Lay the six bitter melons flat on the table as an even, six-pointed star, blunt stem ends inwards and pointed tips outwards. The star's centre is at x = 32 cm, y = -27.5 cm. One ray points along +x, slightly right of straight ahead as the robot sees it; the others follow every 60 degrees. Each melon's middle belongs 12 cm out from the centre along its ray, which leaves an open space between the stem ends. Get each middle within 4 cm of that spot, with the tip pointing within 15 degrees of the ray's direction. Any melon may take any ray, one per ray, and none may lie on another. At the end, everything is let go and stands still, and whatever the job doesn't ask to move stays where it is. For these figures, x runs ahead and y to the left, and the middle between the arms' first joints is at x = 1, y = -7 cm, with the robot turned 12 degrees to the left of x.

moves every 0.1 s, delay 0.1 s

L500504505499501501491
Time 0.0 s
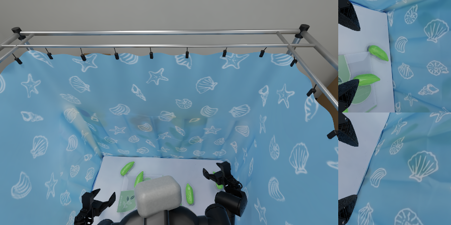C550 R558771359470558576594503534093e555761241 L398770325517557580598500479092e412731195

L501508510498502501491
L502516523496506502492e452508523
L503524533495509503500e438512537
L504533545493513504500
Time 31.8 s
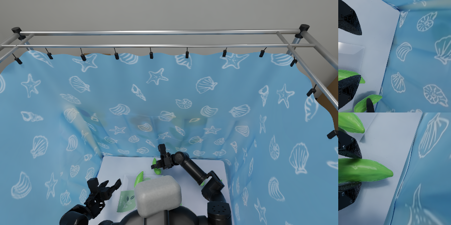C550 R464815376459589521589533532047e551746313 L401779343512562578597477504079e373719213

R517470502507485493490
R530484500510476488490
R537493496511469485490
R545498495511465482490e527460523
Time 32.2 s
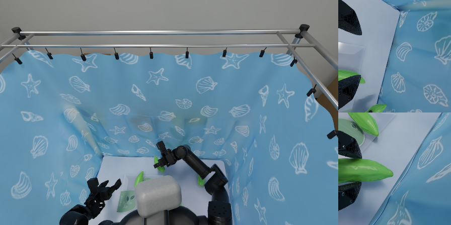C550 R473806375464591519579519558047e556738319 L401779343512562578597477504079e373719213

R545497492511463481490e530453523
R548497490510461481490
R549499486508459481490
R549499484507459481490
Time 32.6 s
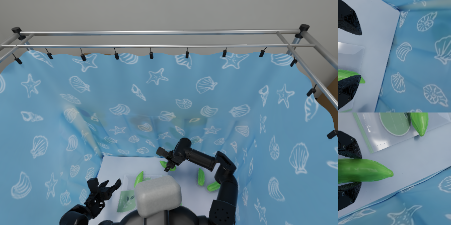C550 R490806371478596517539493592047e567721327 L401779343512562578597477504079e373719213

R548500480505459481490
R550500478503459481490
R551500477501459481490
R552500475500459482490
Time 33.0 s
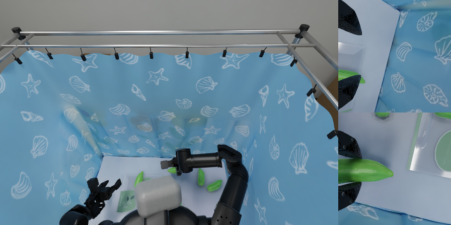C550 R508806363492599514478485596047e575700329 L401779343512562578597477504079e373719213

R551500473498459482490e512459494
R552499470496460483490e510464492
R549500469495461484490
R550499468493461484490
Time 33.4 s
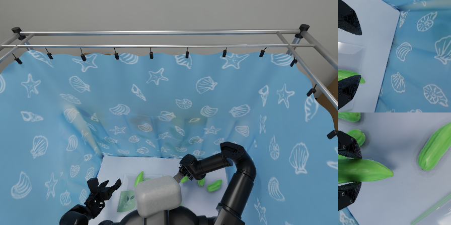C550 R526806352508599511425499566047e579683328 L401779343512562578597477504079e373719213

R548499466492460484490
R548498465491461484490
R548498462489461484490e493481499
R546498461487462485490e494488500
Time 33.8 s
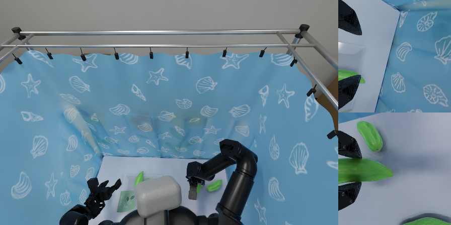C550 R544806337524597508403523512047e576671327 L401779343512562578597477504079e373719213

R544500458485463486490
R542499457484463487490
R541499455483464487490e486503507
R534508462485471490490e494518508
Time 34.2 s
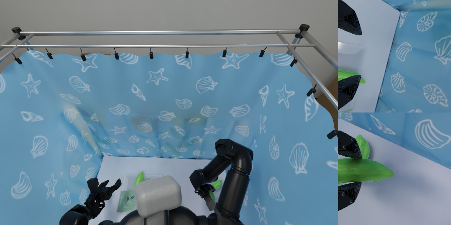C550 R561805320539592505419537454047e570668329 L401779343512562578597477504079e373719213

R526518466487478493490
R517526478491486495490
R510531486495493496490
R504532494498497498490e510541501
